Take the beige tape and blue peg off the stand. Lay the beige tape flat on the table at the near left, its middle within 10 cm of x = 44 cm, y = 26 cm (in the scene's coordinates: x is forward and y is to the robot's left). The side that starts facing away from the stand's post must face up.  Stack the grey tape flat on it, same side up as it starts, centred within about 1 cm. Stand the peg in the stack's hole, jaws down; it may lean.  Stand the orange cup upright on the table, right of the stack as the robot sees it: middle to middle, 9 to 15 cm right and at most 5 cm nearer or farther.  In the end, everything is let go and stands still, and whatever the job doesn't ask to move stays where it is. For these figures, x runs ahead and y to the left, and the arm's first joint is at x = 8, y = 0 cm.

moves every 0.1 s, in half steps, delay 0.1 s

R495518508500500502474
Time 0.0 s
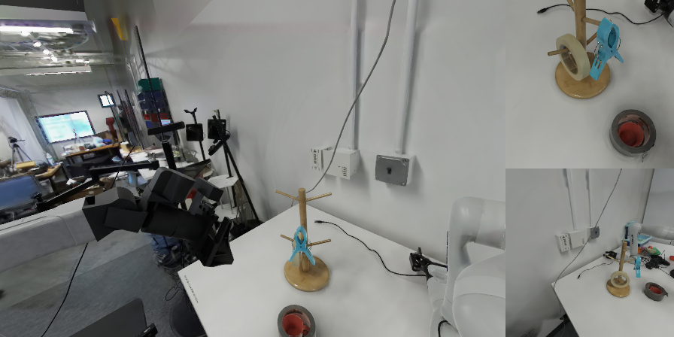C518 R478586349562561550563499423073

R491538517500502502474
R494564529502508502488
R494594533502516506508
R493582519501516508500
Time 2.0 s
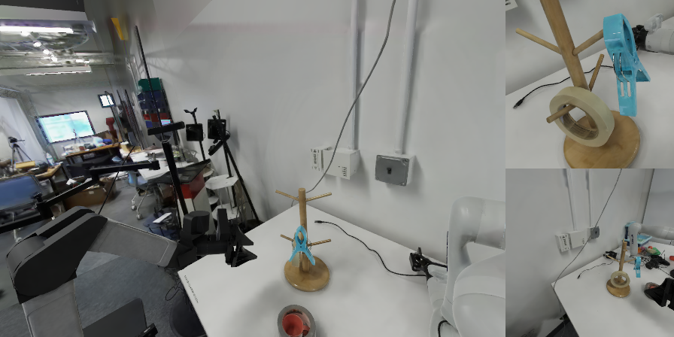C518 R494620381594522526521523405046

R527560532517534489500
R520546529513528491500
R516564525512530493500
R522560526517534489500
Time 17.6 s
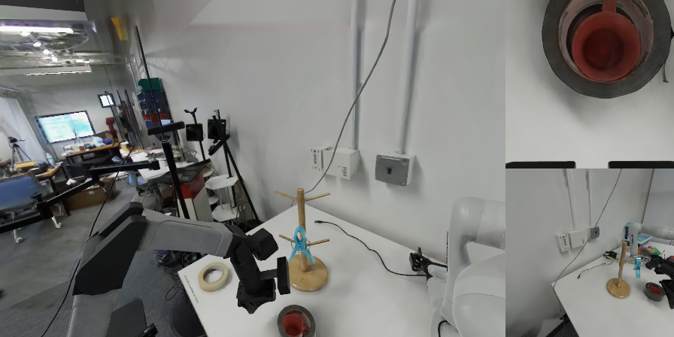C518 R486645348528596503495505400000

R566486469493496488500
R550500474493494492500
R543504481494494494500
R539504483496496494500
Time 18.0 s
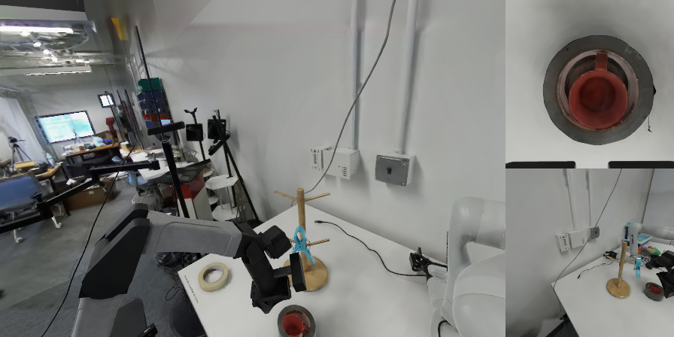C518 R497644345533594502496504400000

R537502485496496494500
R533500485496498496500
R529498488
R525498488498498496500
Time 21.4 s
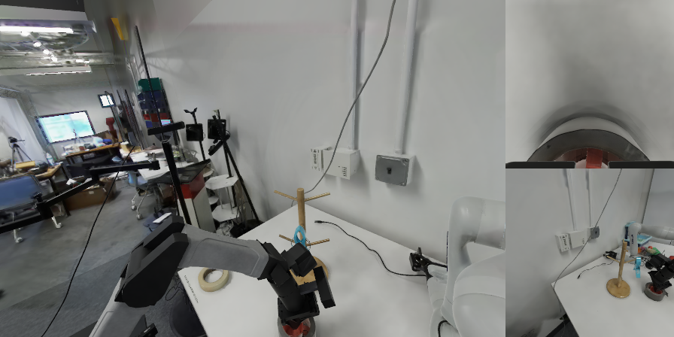C518 R514656342540591502498504400000

R496514502
R496510502
R494508502
R494508502
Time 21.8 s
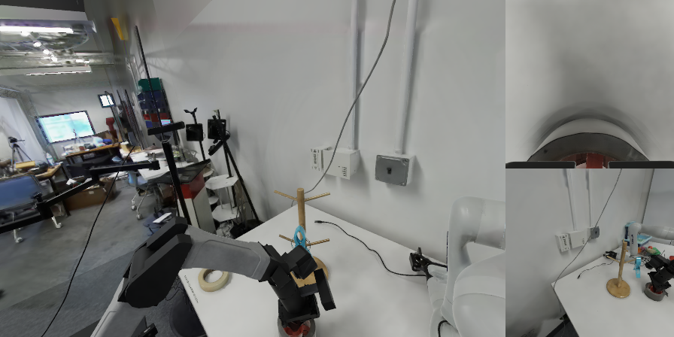C518 R514658342540592502498503400000

R494506502
R494506500
R494506500
R492506501
R492506501
R492506499
R494506498
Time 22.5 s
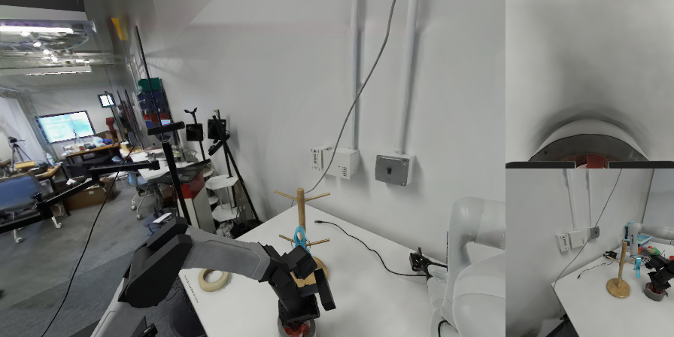C518 R514658342540591502498503400000

R498504500
R500500500
hold
R500500500500500500533
R500500500500500500533
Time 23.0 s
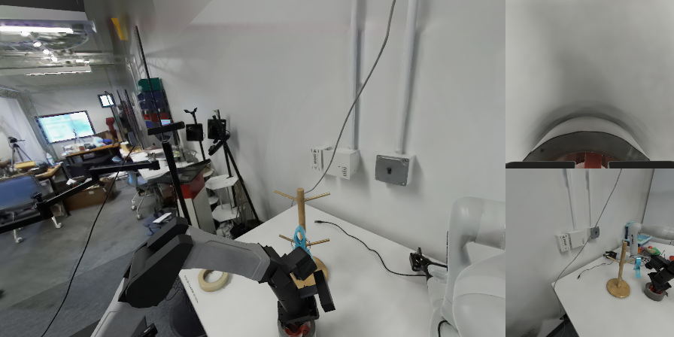C518 R513658341540592502498503400004

R500500500500500500525
hold
hold
hold
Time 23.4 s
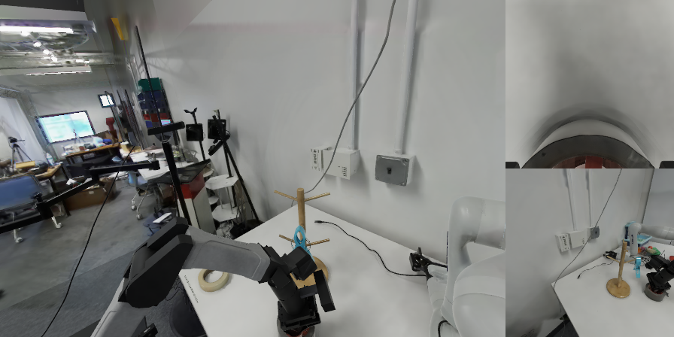C518 R514658341540592502498503400029

hold
R500494502500500500512
R502486502502500498512
R504476502502500498512
R504466502504500496511
R504454504504498494511
R506440504505498492511
R504420506505498490511
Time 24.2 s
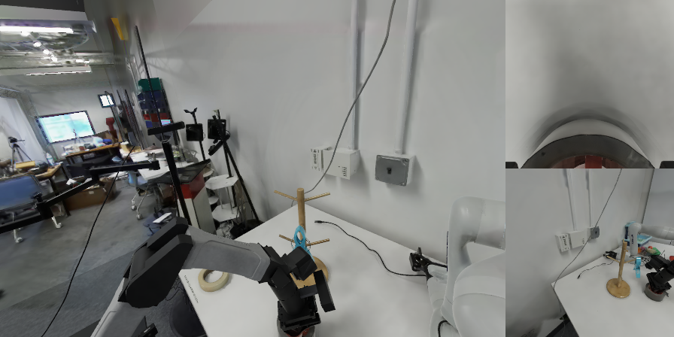C518 R513658341539592502498503400030

R505400510507498485511
R496386520509496483511
R486384525511494481511
R463402539509492485511
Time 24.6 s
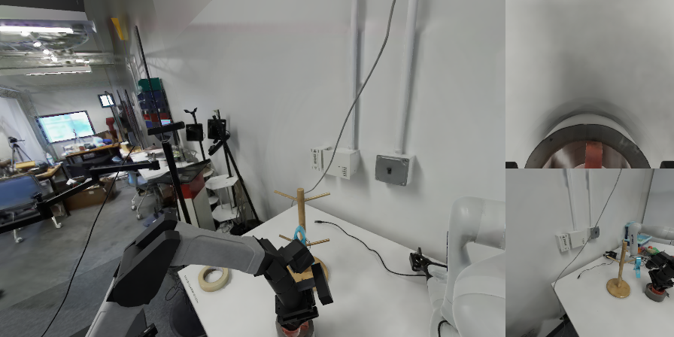C518 R512650341542591503498504400030

R442420551505492490511
R446438548506494494511
R441448547504496494511
R441450545506496494511
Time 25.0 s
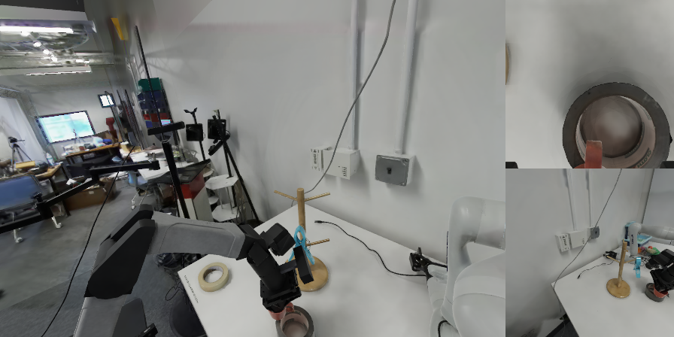C518 R504643349543590506504505400030

R433450547504498494511
R457450537506498494511
R459458537506498494511
R451466538506494494511
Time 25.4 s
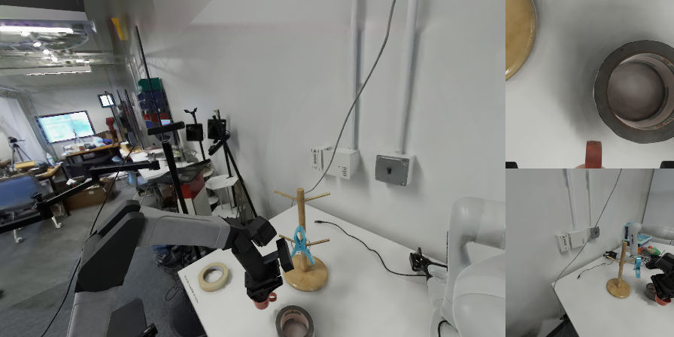C518 R493642356541591507508505400030

R439470541506492496511
R432476553506486496511
R436480555508484495511
R440486553508482495511
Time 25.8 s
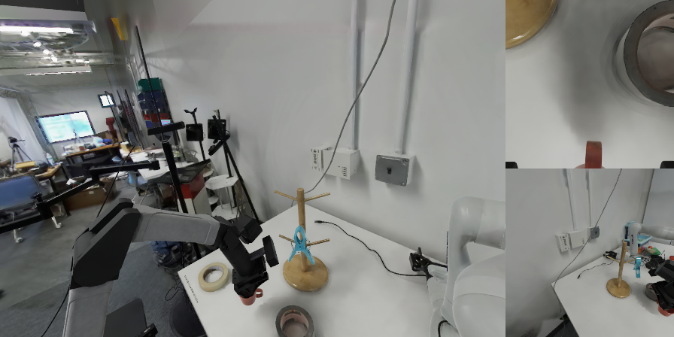C518 R481644363538592509516503401031

R442492553508482495511
R442496555508480497511
R448494550508482497511
R459504541506486500511
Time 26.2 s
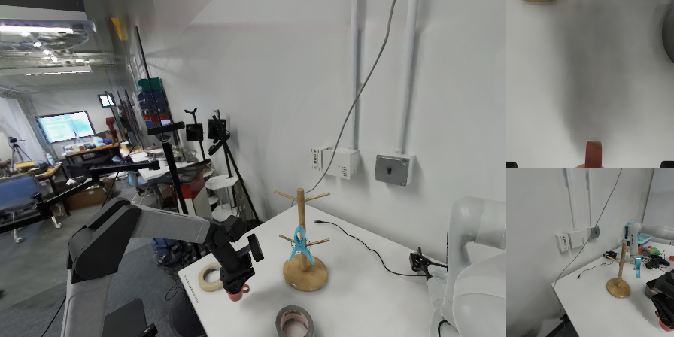C518 R472648369536592513526503404031

R470514530504490502511
R478522524504494504511
R483530515500496506511
R487530509498498506511
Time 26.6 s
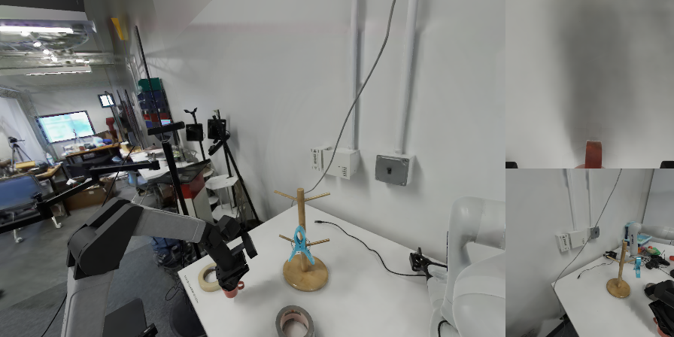C518 R468651373536592515532503405031

R493524509500500504511
R495516510502500502511
R495510510502500502511
R495512508502500504511
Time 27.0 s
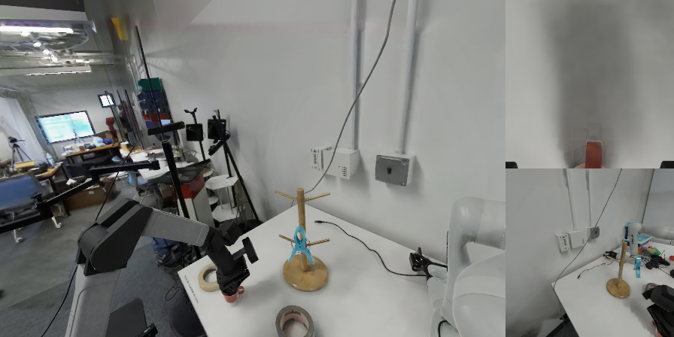C518 R468655373534593513532502405031

R495514510502498504511
R495514512504498502511
R497506512504498502511
R495500508502500502511
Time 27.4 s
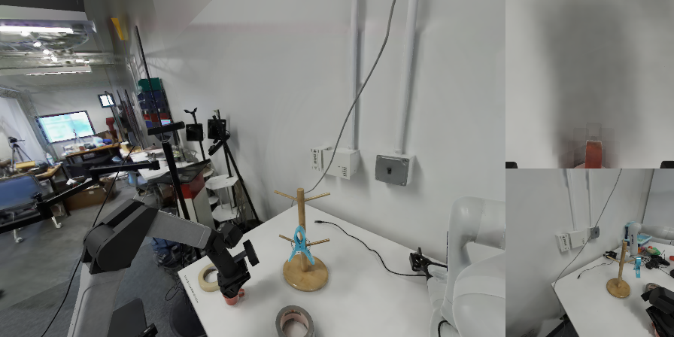C518 R468658373534593513531502405031

R495498508502500502511
R495498508502498502511
R495498508502498502511
R493498509502498502511
R495498508502498502511
R495498508502500502511
R496498506502500502511
R496498506502500502511
R498498506502500502511
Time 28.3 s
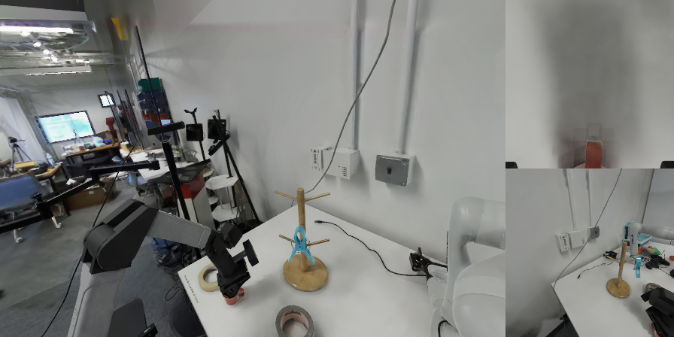C518 R467658374534593513532502405031

R498498504502500502511
R500498504502500500511
R502498502500500500511
R502498502500500500511
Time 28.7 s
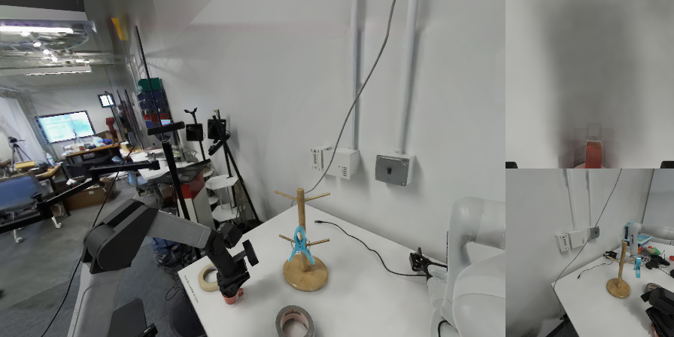C518 R467658374533593514532503405031

R502498502500500498511
R504498500500500498511
R504498500500500498511
R504498500500500498511
R504498500500500498511
R504498500500500498511
R504498500500500498511
R504498500500500498511
R502498500500500500511
R502498500500500500511
R502498500500500500481
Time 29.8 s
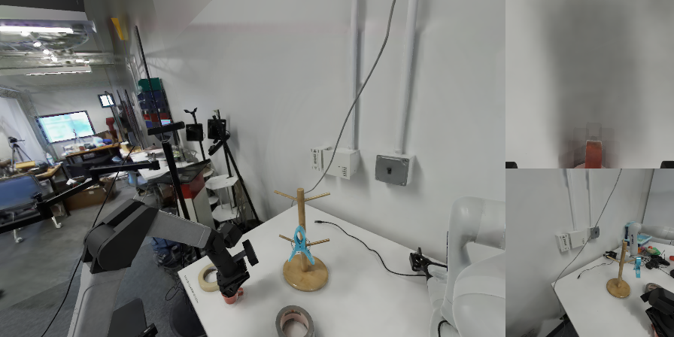C518 R466658375532594514532503405031

R502498500500500500481
R502498500500500500487
R502498500500500500507
hold
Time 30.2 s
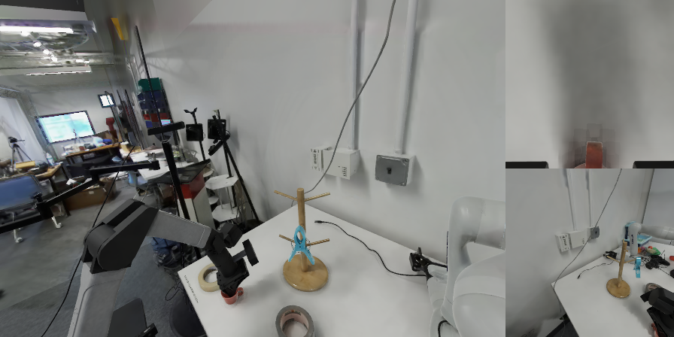C518 R467658375533593514532503405013

R500500500
hold
hold
hold
R500492502502500498489
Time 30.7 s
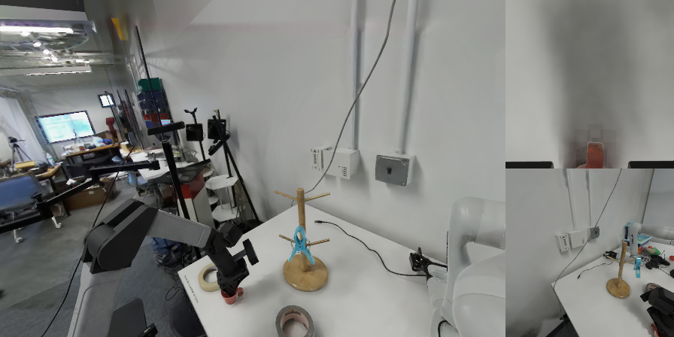C518 R467658375533593514532503405011

R502484504504500498489
R502470502506500496500
R504456502506500496500
R508438495510502493500
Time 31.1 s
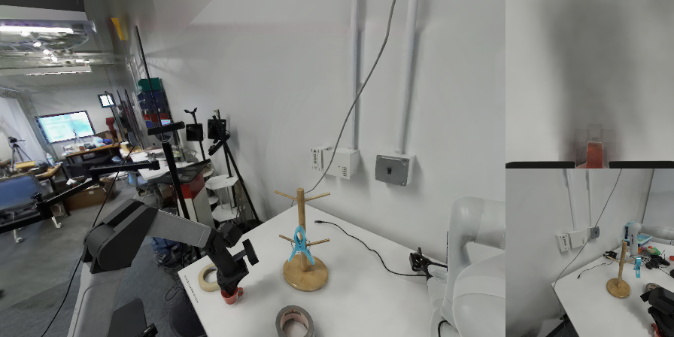C518 R466658375532594514532503405000

R513420493513502489500
R528416476513502489500
R536430445510502493500
R540458421504498498540
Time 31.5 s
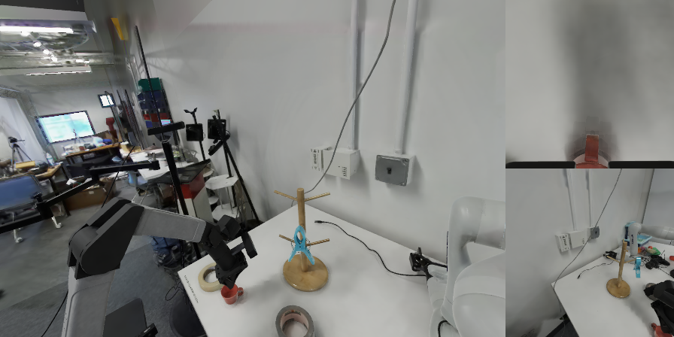C518 R470647373536591518530507405000

R537476411498494500540
R530484417498490500539
R530482423498486500517
R534480425500484500500
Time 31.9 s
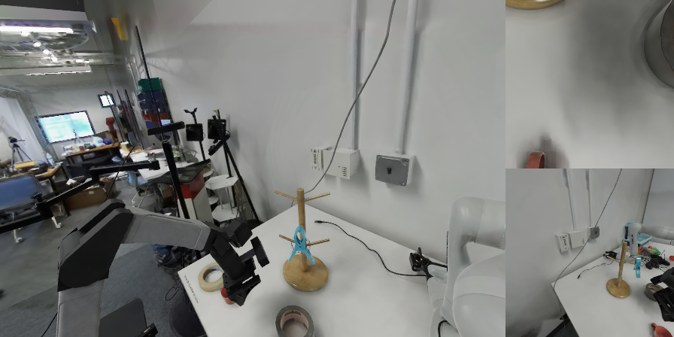C518 R477646361536592516530505405047

R539478429502484498500
R543478431500484498500
R547478434500482498500
R550476442500482498500
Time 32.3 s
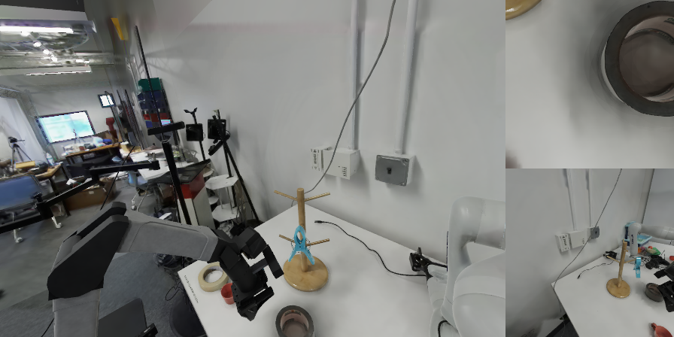C518 R485646349533593516533505406047

R564474451502482496500
R573480456502482496500
R569492455500484500500
R563500453498484502500
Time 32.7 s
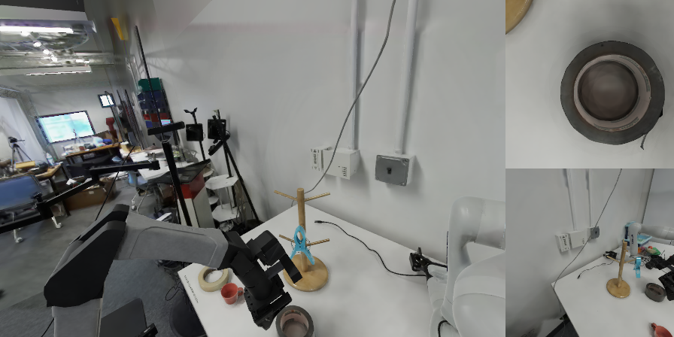C518 R496642341534592518538505408047

R559500457498484502500
R556500466498484500500
R544498473500486500500
R535504481500488500500
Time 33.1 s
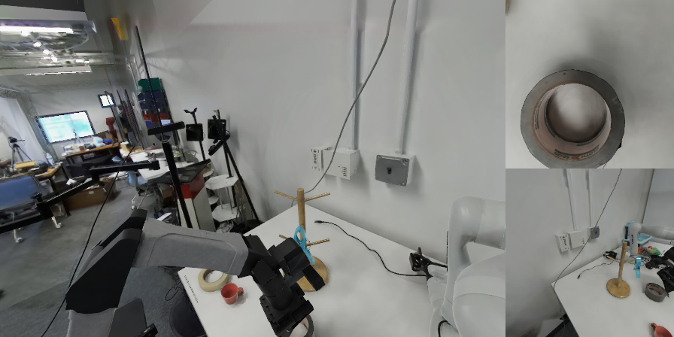C518 R507642334531593519543504410047

R529508486500490500500
R525510490500492500500
R519510488
R519508488
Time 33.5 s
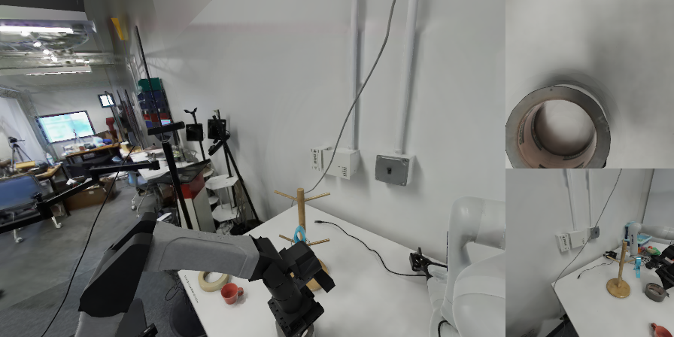C518 R511643333531593520546504411047

R519506488
R519506490500496502500
R517508491
R513506491
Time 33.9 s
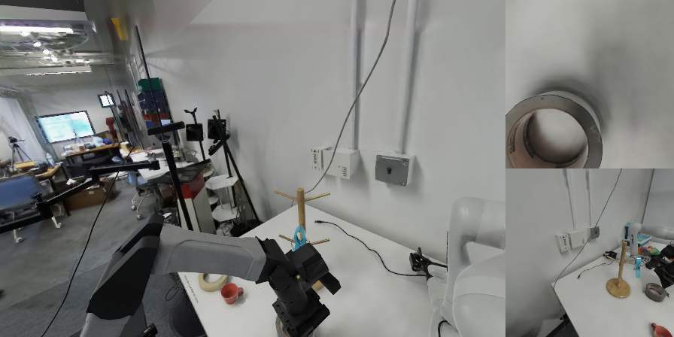C518 R513644332530593520547504412047

R506504494
R504502494
R502502496
R504502496
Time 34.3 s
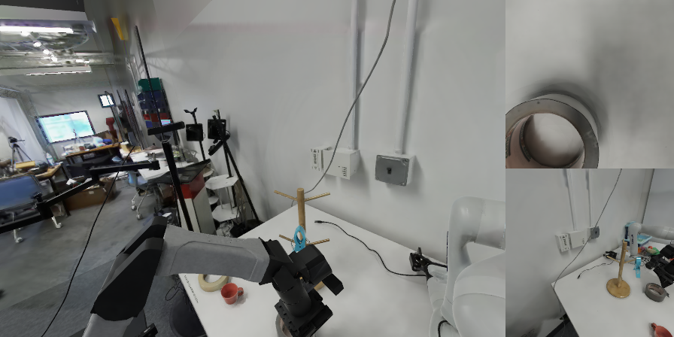C518 R514644331530593520548504412047

R502502494
R502502496
R502502496
hold
hold
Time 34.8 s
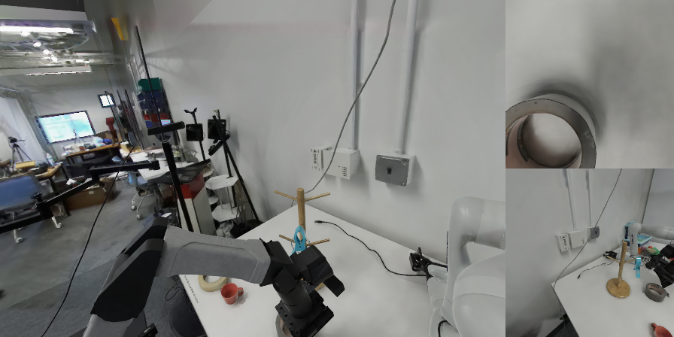C518 R514644331529593521548504412047

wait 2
R502508504
R507516508
R513526511500500496500
R521530514501500492500
R517532513
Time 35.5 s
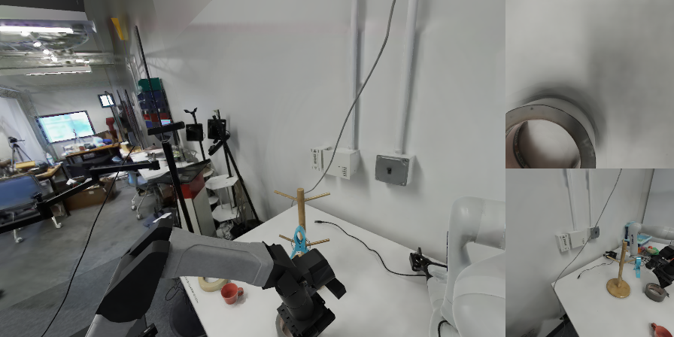C518 R517647332532592521548504412047

R507534510
R498532506
R498528504
R498522504
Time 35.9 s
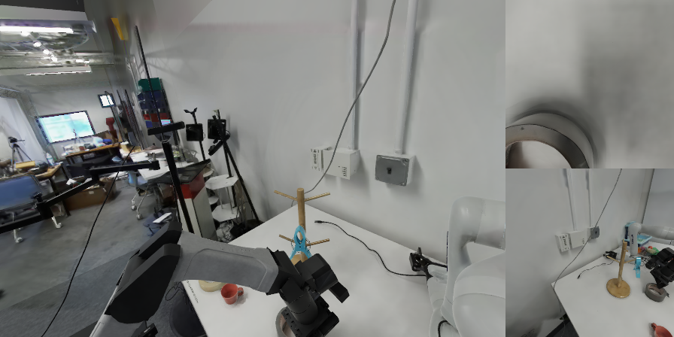C518 R519651332532592521548504412047

R496522504
R494520504498500502500
R490524503
R490528505
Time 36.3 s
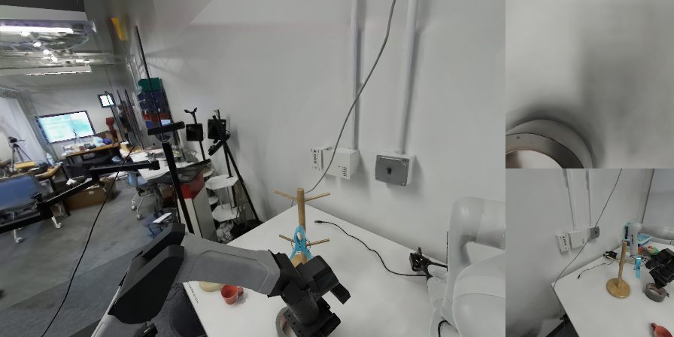C518 R520654332532592522548504412047

R492526505
R492520505
R490514503
R490512503
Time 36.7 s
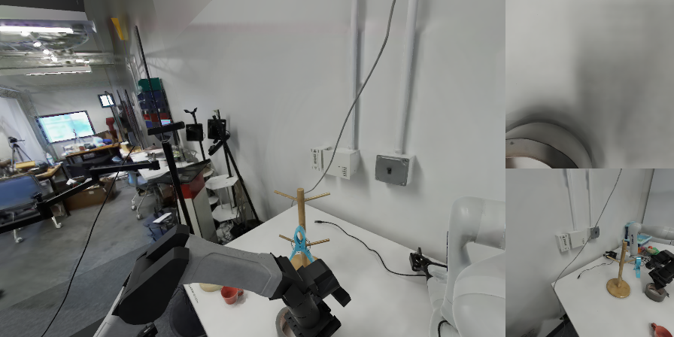C518 R520655332532592522548504412047

R490512503
R490512503
R490512503
R490512501
R488512499
R490508499
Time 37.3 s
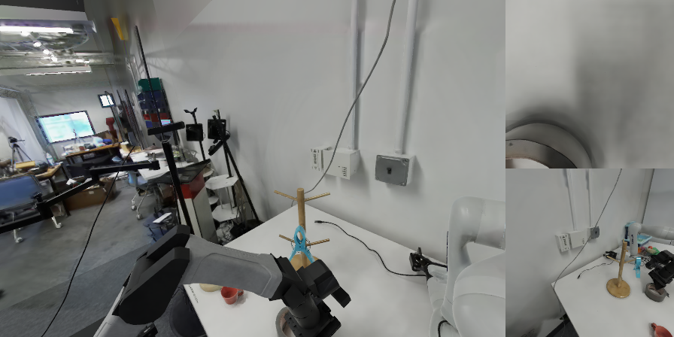C518 R520656332532592522548504412047

R494504500
hold
hold
hold
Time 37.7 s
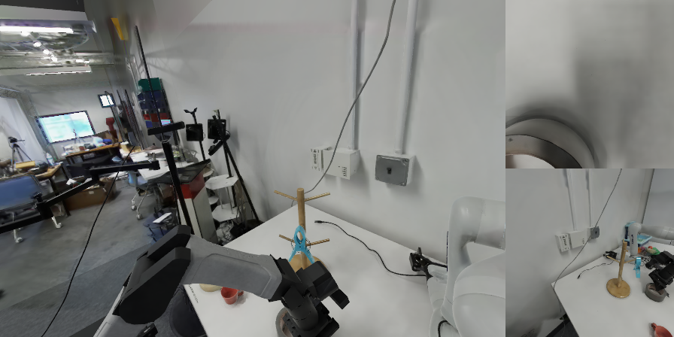C518 R519657332531593521548504413047

hold
hold
R500498500498502502460
R500500500500500502460
R502498502500500500468
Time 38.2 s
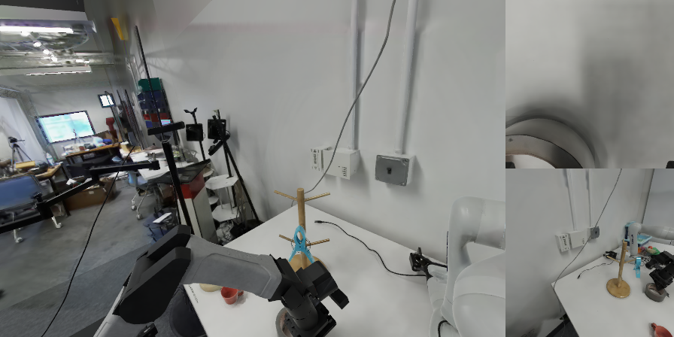C518 R518657333531593521548504412014

R504498500500500500487
R504498500500500500487
R504498500500500500487
R504486502
R502474504502500496490
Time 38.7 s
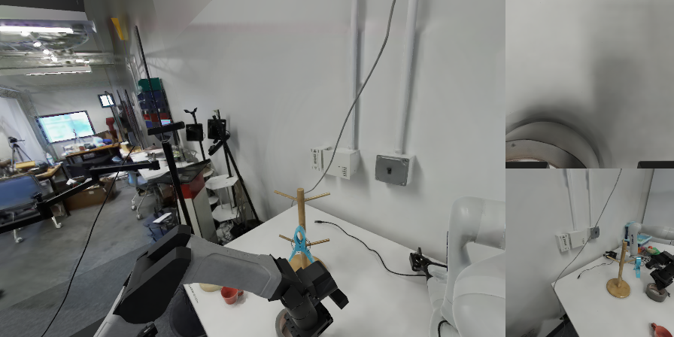C518 R518657333531593521548504412013

R491456511502498494490
R481440517503496492490
R458430529503496492490
R441422541505496492490
